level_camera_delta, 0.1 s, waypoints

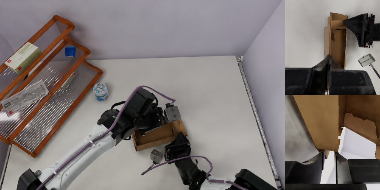R 164 867 255, -25 40 88, -4 -92 40, 24. L 52 739 270, 63 72 29, 27 14 -95, 1. Camera 918, 1 89 46, 100 -1 0

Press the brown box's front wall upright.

R502502496500500499499 L500500500500500500499
